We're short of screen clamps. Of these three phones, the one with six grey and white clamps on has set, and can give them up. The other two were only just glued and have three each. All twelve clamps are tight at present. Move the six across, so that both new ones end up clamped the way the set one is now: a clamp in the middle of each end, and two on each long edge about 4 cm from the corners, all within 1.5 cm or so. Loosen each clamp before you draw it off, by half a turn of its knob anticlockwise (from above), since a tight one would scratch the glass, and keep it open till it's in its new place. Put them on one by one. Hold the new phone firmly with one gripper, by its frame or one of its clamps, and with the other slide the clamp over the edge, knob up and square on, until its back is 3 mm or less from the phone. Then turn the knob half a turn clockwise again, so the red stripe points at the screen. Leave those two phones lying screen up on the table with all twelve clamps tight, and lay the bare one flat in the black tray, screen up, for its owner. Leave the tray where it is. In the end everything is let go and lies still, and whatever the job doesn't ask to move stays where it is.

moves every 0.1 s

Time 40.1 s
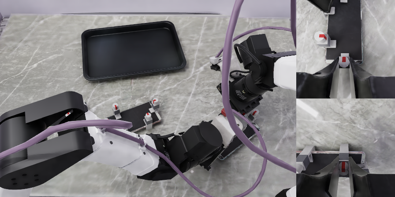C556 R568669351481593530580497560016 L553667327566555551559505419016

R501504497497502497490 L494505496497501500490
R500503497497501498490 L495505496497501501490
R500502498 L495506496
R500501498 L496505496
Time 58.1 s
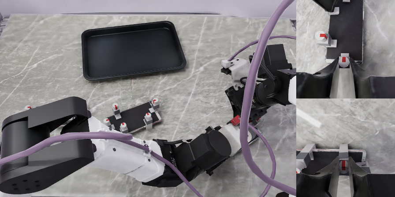C556 R570668347476589538583498556016 L553668325562556555557516420016

R501505504489500492490 L496506503490501493490
R503503502493501494490 L497506500492502495490
R504502500497501497490 L497506500495502497490
R504501500498501497490 L497506499496502498490
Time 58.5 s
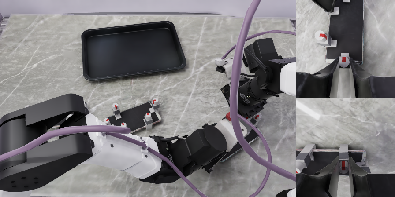C556 R569669348480592532583498556016 L553668326564556553558510419016

R504501500498501497490 L497506499496502498490
R504501500498501497490 L497506499496501498490
R504501500 L498506499496501498490
R503501499 L498506499496501498490
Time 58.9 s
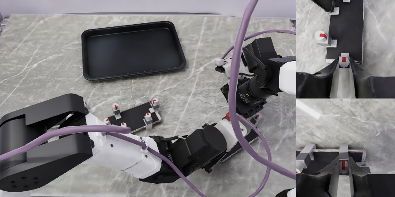C556 R569669348481593531583498556016 L553668326564556553558510419016

R503501499 L498506499496502498490
R503501499 L497506499496502498490
R503501499 L497506499496501498490
R503501499 L497506499496501498490
R503501499 L497506499496501498490
R506496498507501503490 L499502497504501503490
R509492496515502508490 L501499494511501509490
R507493495515501508490 L501499495511501509490
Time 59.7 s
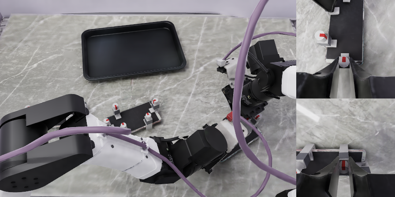C556 R570668348479590537584497555016 L553668325563556555558514419016

R505494496511500506490 L499499499510500508490
R503497497504499503490 L498499500505500504490
R501499497502498502490
R502500495502498502490
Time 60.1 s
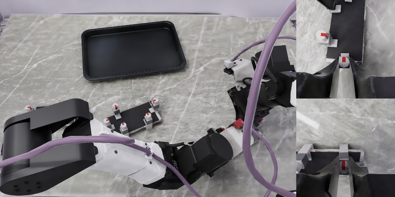C556 R571667347478588542585496553016 L554668324561555557556521420016

R504500493 L499498501
R504503493500499501490 L502498498499501498490
R503505492497499499490 L506498494496502496490
R504506490493500497490 L504499497492502493490
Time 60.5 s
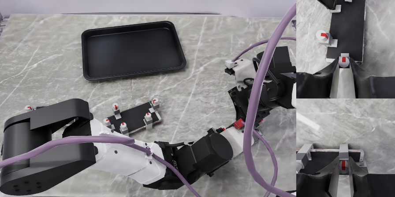C556 R571667347477588543585496553016 L554668324561555557556522420016

R505508488490500495490 L502501499488501491490
R501507496489499494490 L499504501487501491490
R496506504489498493490 L495506503486501491490
R497505503491499494490 L496506502489501493490
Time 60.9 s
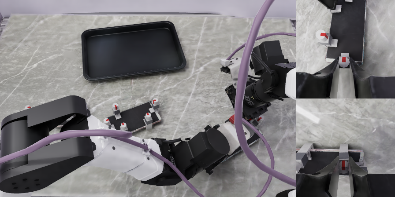C556 R571668348481592534584497554016 L553668325563556554558513419016

R499503501495499496490 L497506500492501495490
L497506499494501497490
L497506499495501497490
L497506499495501497490
L497506499495501497490
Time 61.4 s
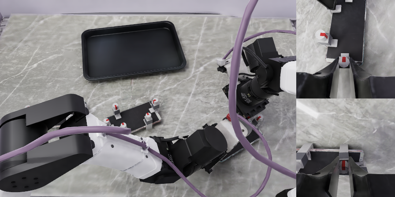C556 R571669348483593532584497555016 L553668326564556553558511419016

L497506499495501497490
L497505499495501497490
L497506499495501498490
L497506499495501498490
L497506499495501498490
L497506499495501498490
L498506499495501498490
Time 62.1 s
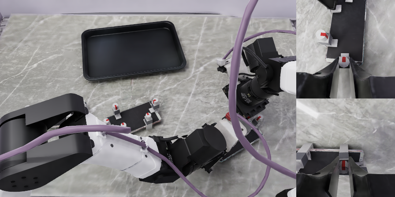C556 R571669348483593532584497555016 L553668326564556553558510419016

L498505499496501498490
L498506499496501498490
R500500499500500500521 L499503499498501499490
R500500500500500500521 L500501499500500500490
R500501499499500500520
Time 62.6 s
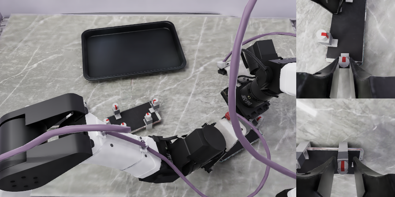C556 R572670347486594530584495554035 L553668326564556553558510419016

R496497502
R496494497497499502500
R498493490495498502500
R500481486494494501500
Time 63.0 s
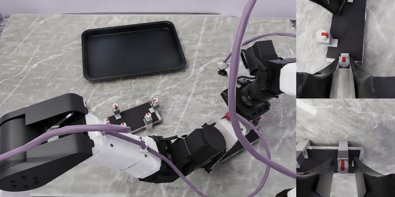C556 R572670346486595529584495555036 L553668326564556553558510419016

R503469483495490499500
R502457488497476497500
R501450494500463496500
R495455506502449495500
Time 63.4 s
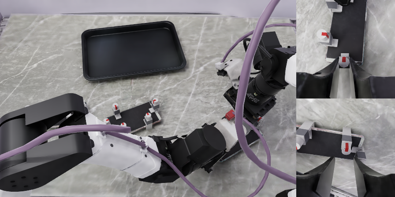C556 R574663343487597522575495566036 L553668326564556553558510419016

R490466510500441495500
R486482508498445497500
R485494506495453499500
R488499502495468501500
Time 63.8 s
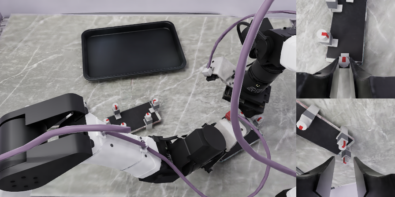C556 R573656348485598512531493595036 L553668326564556553558510419016

R489497501497479503500
R489494501499488504500
R489492502500493505500
R489492502500495505500
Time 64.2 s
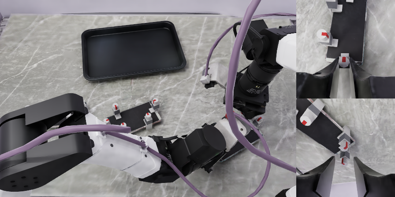C556 R573657348485599508520495598036 L553668326564556553558510419016

R489492503501496506500
R489492503501497506500
R491494503501498505500
R493496501500499503500
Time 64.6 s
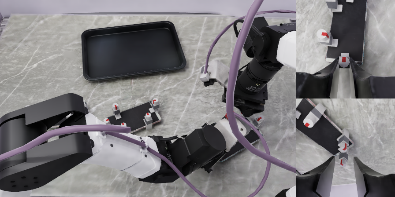C556 R571656349481598508517495598036 L553668326564556553558510419016

R496498500
hold
hold
hold
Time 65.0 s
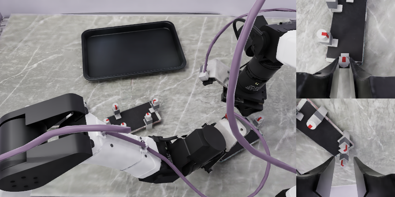C556 R570655349480598508517496599036 L553668326564556553558510419016

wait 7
R500500504502508501500
R499500509504516502500
R498501511506531505500
R498502512508542508500
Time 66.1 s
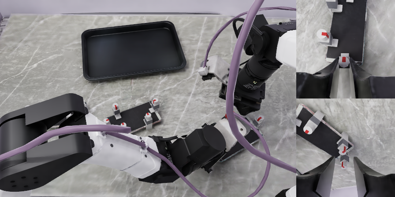C556 R570655350479597511526495596036 L553668326564556553558510419016

R502506506508551510500
R506506500508555512500
R510503498508550511500
R511501499508542510500
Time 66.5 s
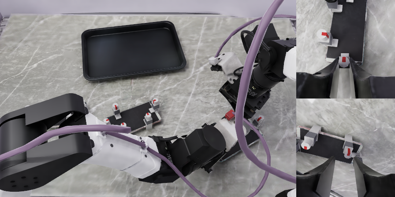C556 R570659346480595524569496572036 L553668326564556553558510419016

R508500502507529507500
R506500503506519504500
R504499505505512502500
R504499505505508501500
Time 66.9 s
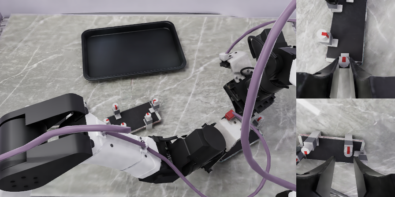C556 R571660346480594529581499559036 L553668326564556553558510419016

R505498504505505500500
R505498503505504500500
R505498503504504499500
R505497503504503499500
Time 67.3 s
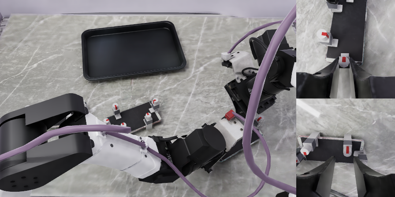C556 R571660346481593532583497556036 L553668326564556553558510419016

R503498504503502499500
R502500502
hold
hold
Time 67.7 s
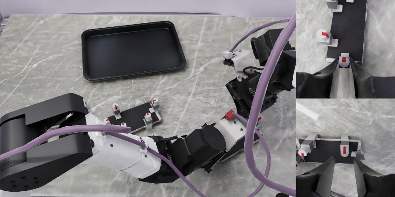C556 R572659346482592534583496555036 L553668326564556553558510419016

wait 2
R499503504501500501500
R498506509503500502500
R498513509
R497518507501501502500
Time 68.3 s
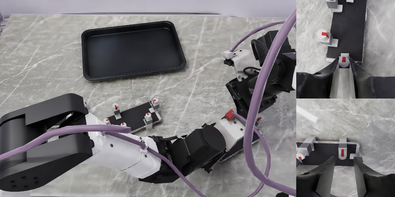C556 R572661348482591537584494554036 L553668326564556553558510419016

R497522504499501501500
R496523502497500501500
R497520500496500501500
R497516500497500501500
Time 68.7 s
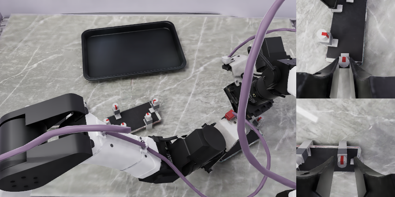C556 R572666348482592536584495554036 L553668326564556553558510419016

R497511500
R497508500
R497507499
R497506499
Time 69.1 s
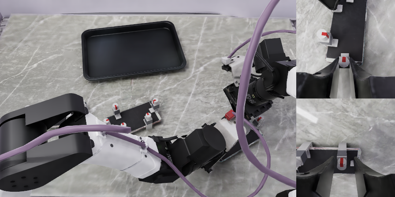C556 R572667348482591537585495553036 L553668326564556553558510419016

R497506498497499500500
R497506498497499500500
R497506498497499500500
R498503499
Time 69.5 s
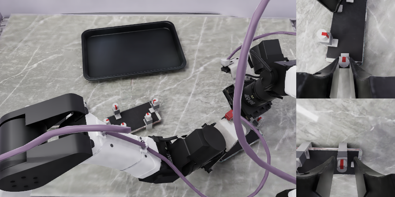C556 R572668348483592535585496553036 L553668326564556553558510419016

hold
R498499501
R498498501
R498498501
R499498501
R499498501
R499498501
R499498501
R499498501
hold
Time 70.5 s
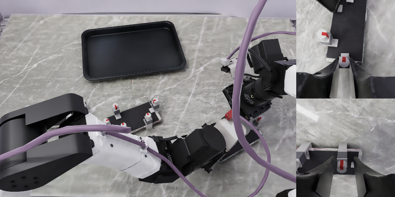C556 R572668348482592534585496553036 L553668326564556553558510419016

hold
hold
hold
hold
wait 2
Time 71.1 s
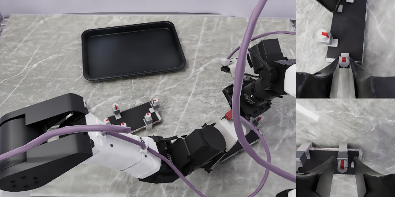C556 R572668348482592534585497553036 L553668326564556553558510419016

R499501500500500501464
R498501500500500501464
R498501500500500501476
R499501500500500500485
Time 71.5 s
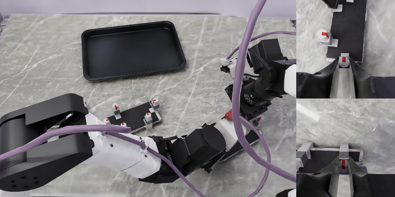C556 R571668348482592534584497554016 L553668326564556553558510419016

R499501500500500500485
R499501500500500500485
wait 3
R503496497508503505490 L501499497508500505490
R505492493515505509490 L503498494516500510490
R505493493515505509490 L503498496515500509490
R503494494510503507490 L502498499512500508490
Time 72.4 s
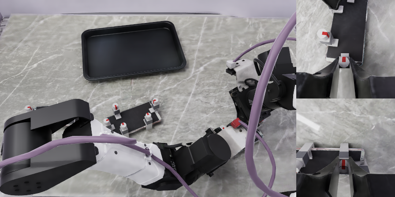C556 R572667346477587544586496551016 L553668324561553559558521421016

R503499497503502504490 L500498501506500505490
R504502496 L502498500502501502490
R506503495500502501490 L502498500
R508503494501503500490 L502498500
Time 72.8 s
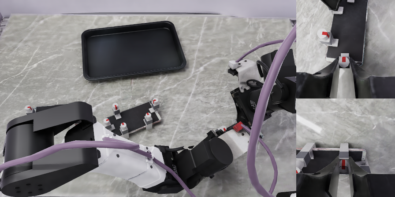C556 R572667345476586545586498551016 L554668324560552561558524422016

R508504494499503498490 L505498496499502500490
R507506493497503498490 L508499493496503498490
R508507492493503496490 L506500496492503495490
R509509490490504494490 L503502499488502493490
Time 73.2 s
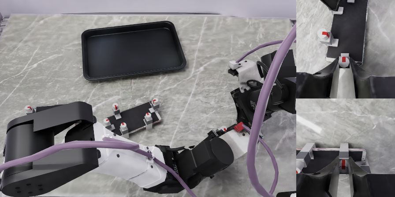C556 R572667345476586544586498551016 L554668324560553560558524422016

R504508498488503493490 L500503502487502492490
R501507505488501492490 L497504505487501492490
R501506504491501493490 L497505503489501494490
R503504501495501495490 L498505501493502496490
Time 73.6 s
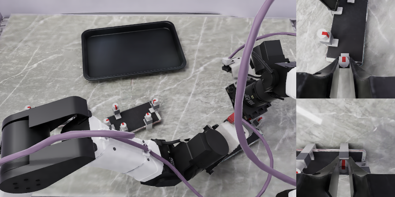C556 R571668348480591535586499551016 L553668326562554556560513421016

R505503498498501497490 L499505500495502498490
R505502497499501497490 L499505499496502499490
R505502497499501497490 L498505500496502499490
R505502497499501497490 L498504500497502499490
R505502498499501498490 L498505500497502499490
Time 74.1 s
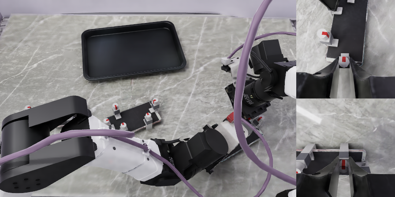C556 R571668348481592535586499551016 L553667326563554556560513421016

R505502497 L498505500497502499490
R504502497 L498504500497502499490
R504502497 L498505500497502499490
R503502497 L498505500497502499490
R503502497 L498504500497502499490
R503502497 L498505500496502499490
R503502497 L498505500496502499490
R502502497 L498505500497502499490
R502502497 L498505500497502500490
R501502497 L498505500497502500490
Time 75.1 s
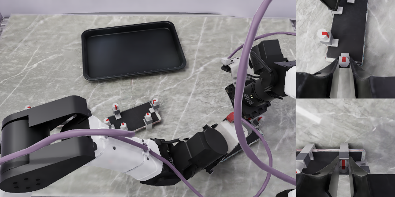C556 R571668348481592535586498551016 L553667326563554556560512421016

R501502497 L498505500497502500490
R501502497 L498505500497502500490
R501501498 L498505499497502500490
R501502497 L498505499497502500490
R501501497 L498505499497502500490
R501501497 L498505499496502499490
R501501497 L499505499496502499490
R501501498 L498505499496502499490
R504497496508500504490 L500501497505502505490
R508492494517500510490 L501498494513502510490
R507492494516500509490 L501498494512502510490
R504493498510499507490 L500497499511500508490
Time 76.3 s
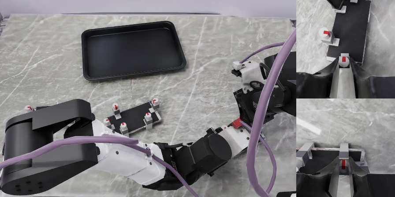C556 R574667345478585547588496548016 L554668325561553559558522421016

R499496502503497503490 L499498501505500504490
R497498502501496502490 L499497501502500502490
R499499500501497502490 L498498501502500502490
R500499499 L498498501
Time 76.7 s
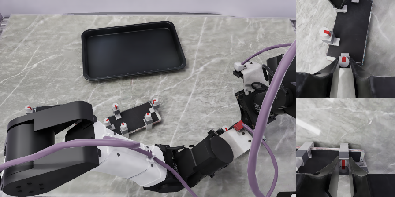C556 R574667344477585548587496548016 L554668324561552560558523422016

R500501498499499501490 L502498498499501500490
R499503498497499500490 L504499495497502498490
R500505496493500498490 L502500497493502496490
R501507494489501496490 L500502500489501494490
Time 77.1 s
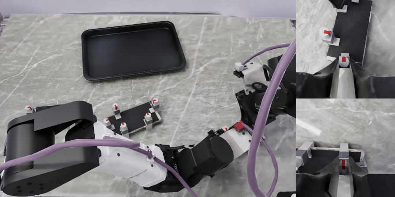C556 R574667345477585547587497549016 L554668324560552560558523422016

R497505503488499495490 L498503503488501493490
R493504511488499494490 L496504505487501493490
R494503509491499495490 L496504504489501494490
R495501506495499497490 L498504501492501495490
